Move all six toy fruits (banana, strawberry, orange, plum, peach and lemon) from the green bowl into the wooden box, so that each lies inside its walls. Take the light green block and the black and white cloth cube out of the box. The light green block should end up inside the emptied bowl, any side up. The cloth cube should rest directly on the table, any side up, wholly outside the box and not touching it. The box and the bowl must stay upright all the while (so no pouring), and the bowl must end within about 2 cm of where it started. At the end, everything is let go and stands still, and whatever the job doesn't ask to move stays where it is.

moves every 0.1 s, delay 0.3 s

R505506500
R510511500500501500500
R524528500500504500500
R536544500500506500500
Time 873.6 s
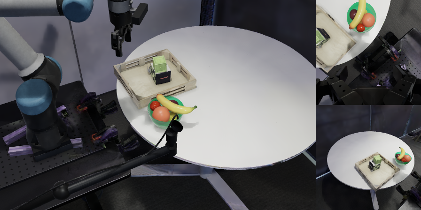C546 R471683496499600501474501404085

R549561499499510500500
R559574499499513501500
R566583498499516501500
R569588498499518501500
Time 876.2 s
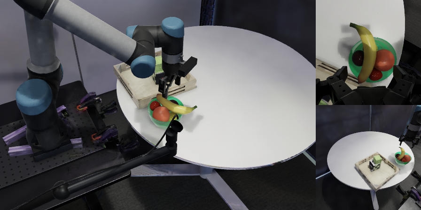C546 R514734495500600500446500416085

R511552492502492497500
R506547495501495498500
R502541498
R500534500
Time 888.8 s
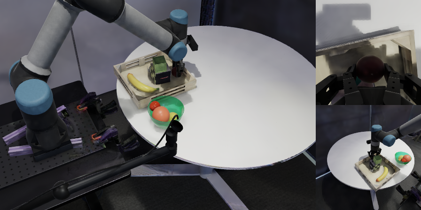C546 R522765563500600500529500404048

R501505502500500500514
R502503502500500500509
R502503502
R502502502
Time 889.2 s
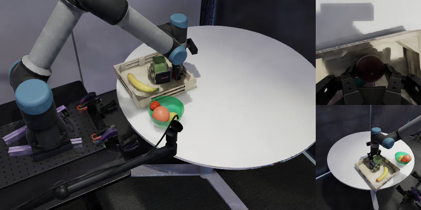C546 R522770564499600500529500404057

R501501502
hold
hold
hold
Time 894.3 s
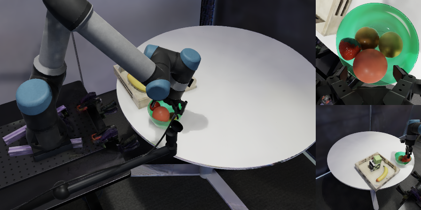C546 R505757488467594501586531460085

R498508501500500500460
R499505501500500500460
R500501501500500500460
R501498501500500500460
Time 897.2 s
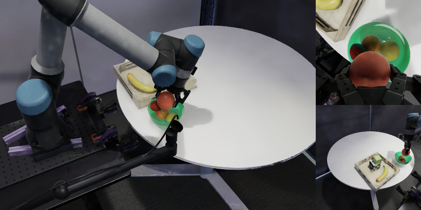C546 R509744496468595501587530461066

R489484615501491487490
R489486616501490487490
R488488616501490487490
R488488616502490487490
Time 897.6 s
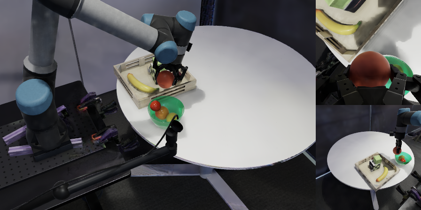C546 R508737520476597499592522467066

R488489616502491487490
R488494615501491487490
R489499614501491487490
R490519600501493491490
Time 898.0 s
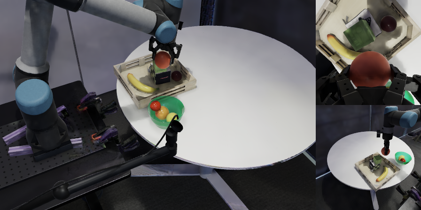C546 R505734548488599499596512474066

R491538586501495494490
R493560562500497497490
R495577541
R497582523
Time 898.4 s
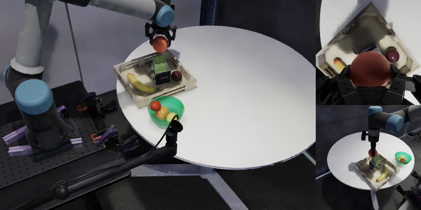C546 R503733575498600500598502481066

R498583512
R499572505
R498561501
R498548499
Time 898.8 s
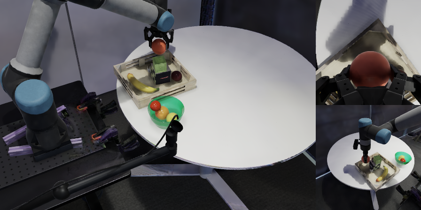C546 R501748587500600500599500483066

R498538498
R498527498500500500514
R498519497499500500514
R497512497499500500514
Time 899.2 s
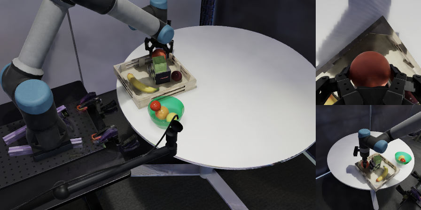C546 R502763588500600500599500483066

R497509497499500500514
R497507497499500501510
R497506498
R498505498
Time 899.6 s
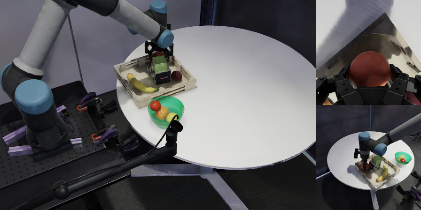C546 R502767588501600500599499483075

R498504498
R499502499
hold
hold
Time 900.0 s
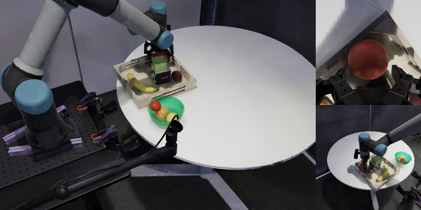C546 R501768588500600500599500483080

hold
hold
hold
R501498501
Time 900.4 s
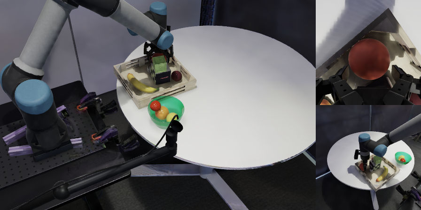C546 R501769588500600499599500483080

R501498501
R501498500
R501498500
R501498500
R501499500
R501499500
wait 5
R500493500
R500486500
R500467500
R500449500
R500433496
R499422491
R498425474500495500482
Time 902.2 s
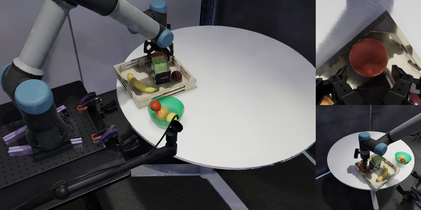C546 R501765588500600500599500483080

R497431457499490499482
R496452434498477499482
R495471415496465499483
R494489402495455499500
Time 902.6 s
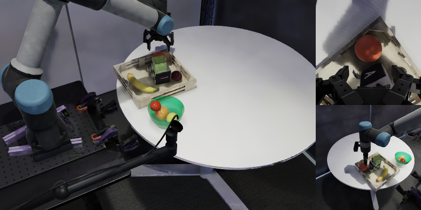C546 R501748585500600500599500484079

R493501394494448499500
R493508390494444499500
R492512388493441499500
R492514388493441499500
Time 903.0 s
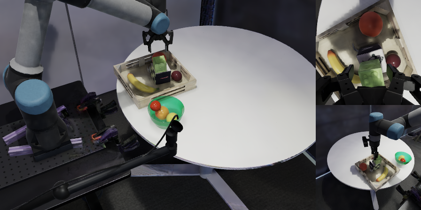C546 R501739567502600498600499510062

R492515388493441499500
R492514391494446499500
R492514395494451499500
R493512408495460500500
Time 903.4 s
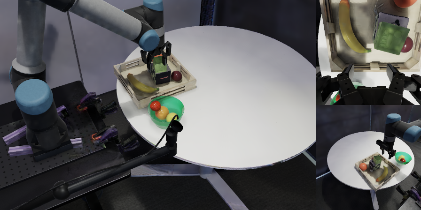C546 R500741541505600494584499555062

R493511419496468500500
R494508438497478500500
R495507454498485500500
R497505471499491500500
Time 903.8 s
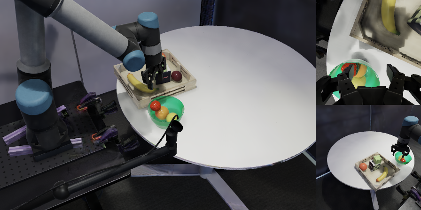C546 R499744516509599492554502584062

R498503483499495500500
R498502491
R498502496
R498501498
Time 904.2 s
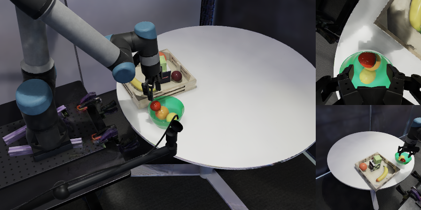C546 R498745503510599492541503591062

R499501499
hold
hold
hold
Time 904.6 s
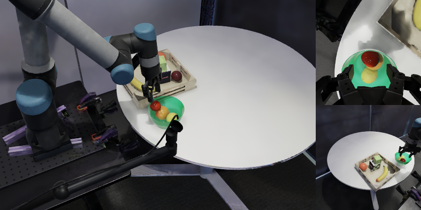C546 R498746502511599492540503592062

R501508500502504499500
R502515500503509498500
R504527500503509498500
R505537500503508499500
R505538499502505499500
R504537499502503500500
R503531499
R503527499
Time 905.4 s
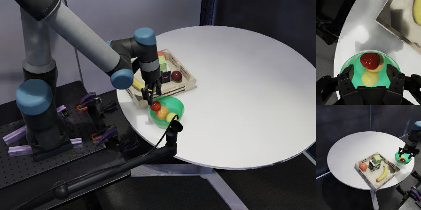C546 R498751501512599493545501589062

R502519500
R501512500
R500507500500500500460
R500503500500500500460
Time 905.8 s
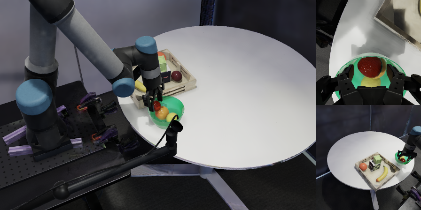C546 R499759501512599494547500588062

R500500501500500500460
R500498501500500500460
R500498501500500500460
R500498501500500500460
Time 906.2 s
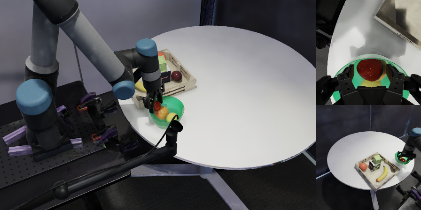C546 R499761501512599494547500588053

R500498501500500500460
R500499501500500500460
R499492501
R499485501
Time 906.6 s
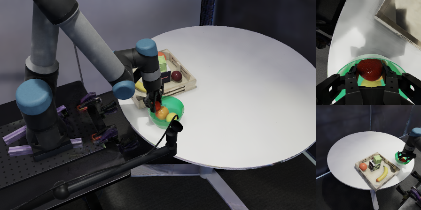C546 R499761501511599494547500588041

R496468505
R494453508
R489449524500504500490
R484448538501507500490
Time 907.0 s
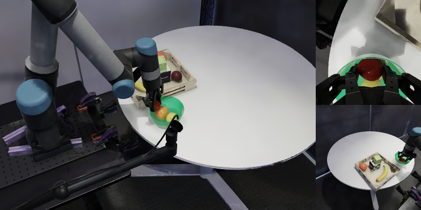C546 R499759501511599494547500588041

R478465560502518501490
R473481578503528501490
R470497591504538502490
R468508599505545503490
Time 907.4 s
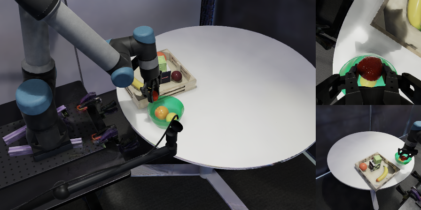C546 R496748506511599494550500587041

R467514604505549503490
R466518606506552503490
R466520607506551504490
R465521608506550504490
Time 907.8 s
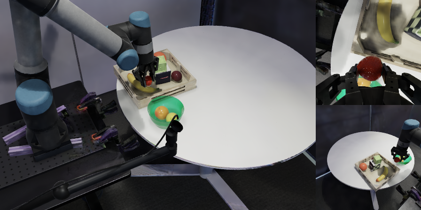C546 R489746526508600494572498570041

R467525603505546504490
R468529598504542503490
R474539579503530502490
R480549561502520502490
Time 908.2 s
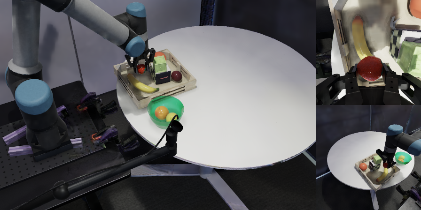C546 R481750551503600497594498534041

R487550540501511501490
R493548524501505500490
R496539513
R499532507
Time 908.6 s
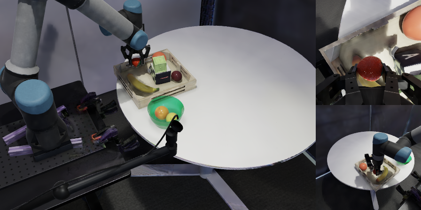C546 R475758571500600499600500506041

R500522504500500500514
R500515502500500500514
R500509501500500500514
R500505501500500500514
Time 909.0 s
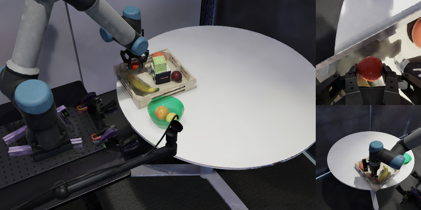C546 R473768575500600500600500503041

R500503501500500500509
R500503501
R500502501
hold
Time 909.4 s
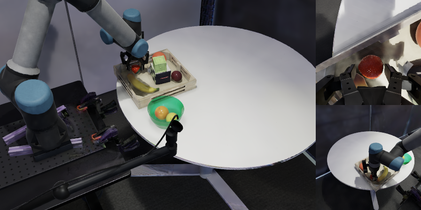C546 R473770576500600500600500503055

hold
hold
hold
hold
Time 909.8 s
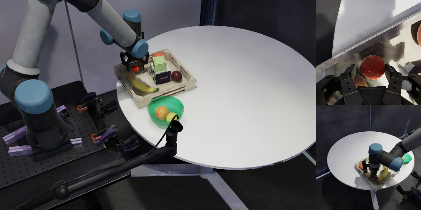C546 R473771576500600500600500503055

R501492500
R500485499
R500465499
R500447499
R502430497
R503418494
R509419480501499500517
R515424465501497500517
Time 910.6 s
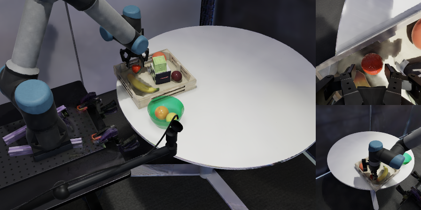C546 R473765576500600500600500503055

R524446443502491501517
R532466425503485501516
R537487411504480502500
R540501403505476502500
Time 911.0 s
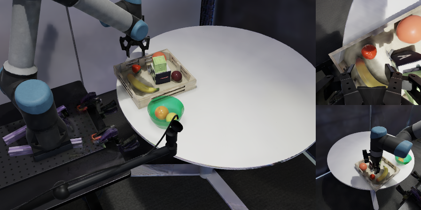C546 R475746572500600500600500504063

R541510398505474502500
R541514397506473502500
R541516396506473502500
R541517396506473502500
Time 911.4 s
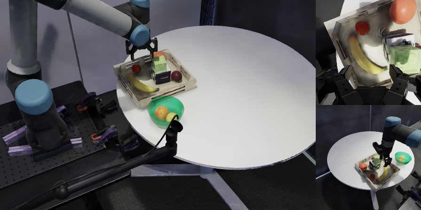C546 R484741553499600503598501519072

R540517398506474502500
R539517400505476502500
R534515411504480501500
R530514422503484501500
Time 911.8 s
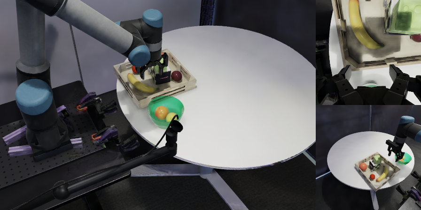C546 R495744529496600507591501541072

R521512440503489501500
R515510455502493501500
R508507471501496501500
R504504483
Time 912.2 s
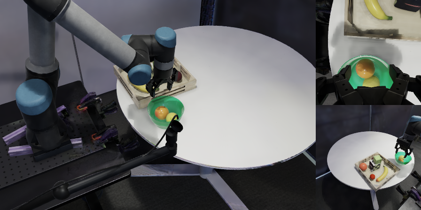C546 R505748507494599509583500556072

R502502491
R500501495
R500501497
hold
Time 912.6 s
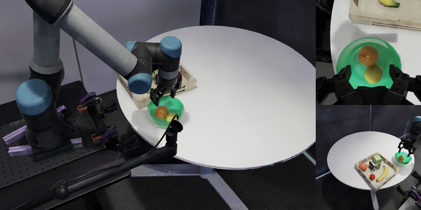C546 R508750499493599510580500560072

hold
hold
hold
hold
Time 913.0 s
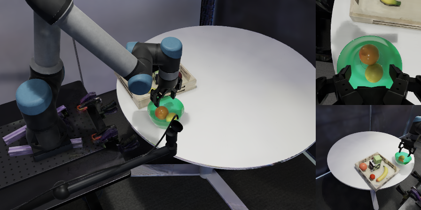C546 R508750498493599510580500560072

hold
R499507502500498500500
R498514502500497500500
R496529504500497500500
R495542505500497500500
R494547506
R494549506
R494543506
R495537505
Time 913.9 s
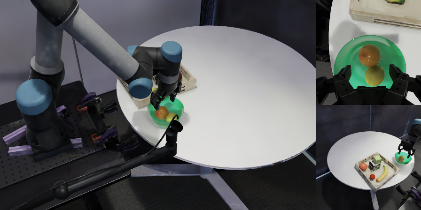C546 R507755498492599510579500562072

R495530504
R496525504
R497518503
R497512502
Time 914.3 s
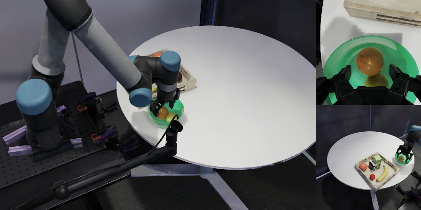C546 R507766499492599510578500562072

R498507502500500500460
R498504502500500500460
R498500501500500500460
R498498501500500500460
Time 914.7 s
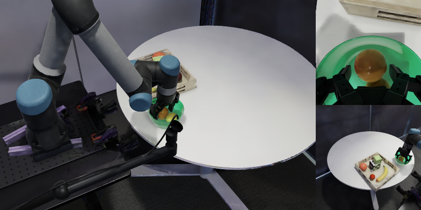C546 R506771500492599510578500563072

R498497501500500500460
R498498501500500500460
R498498501500500500460
R499498501500500500460
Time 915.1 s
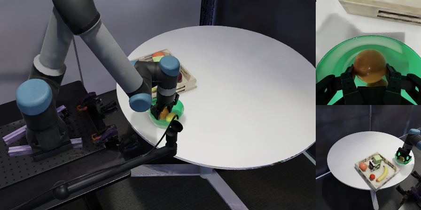C546 R506771500492599510578500563053

R499498501
hold
hold
hold
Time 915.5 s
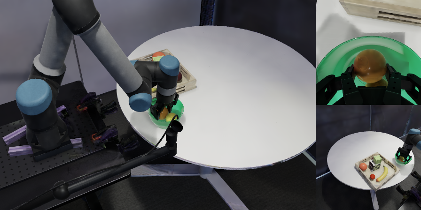C546 R506771500492599510578500562053

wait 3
R501493499
R501485498
R504465498
R506447499
R511434513
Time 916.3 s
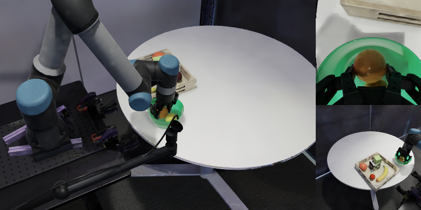C546 R506770500492599510578500563053

R514426528499502499490
R518437555497508497490
R521449578494514496490
R522466597492518495490
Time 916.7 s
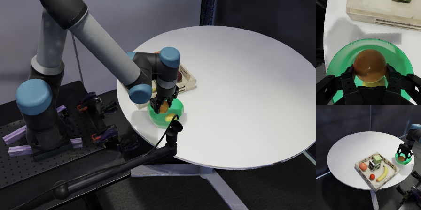C546 R506760501492599510578500562053

R523480609491521494490
R521504606492519495490
R519524600494516495490
R514545577496511497490
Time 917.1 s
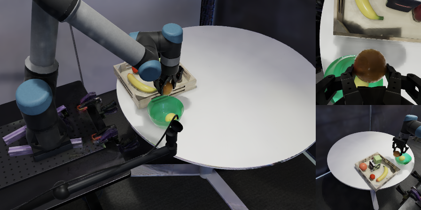C546 R511747517495600506584501555053

R511561557498507498490
R507561535499504499490
R505557520
R504546510
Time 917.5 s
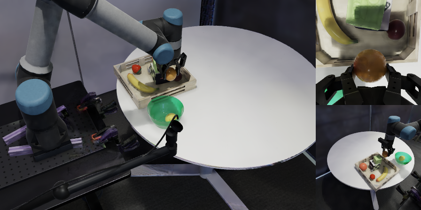C546 R515750540499600501590501543053

R503537505
R503525503500500499516
R502516502500500499516
R501510501500500499516
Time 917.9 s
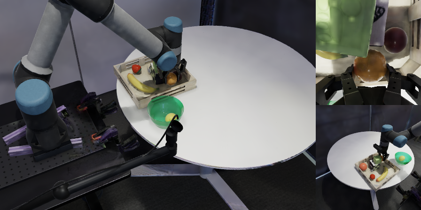C546 R516764546499600500591500541053

R501506500500500500516
R500504500500500500512
R500504500
R500503500
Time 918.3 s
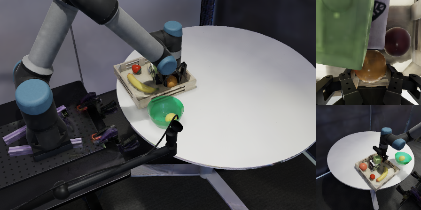C546 R516768547500600500591500540063

R501502500
hold
hold
hold
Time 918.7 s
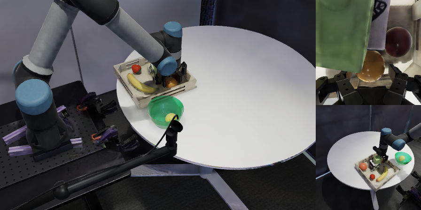C546 R516769547500600500591500540069

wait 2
R501491500
R501483500
R500464493
R499446486
R498442463498491499500
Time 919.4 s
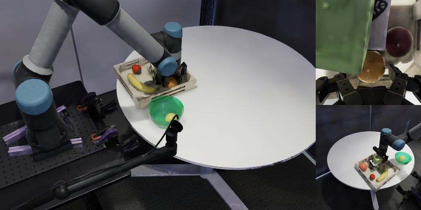C546 R516769547500600500591500541069

R495443443497482498500
R493458419495471497500
R491471403494462496500
R490483395493458496500
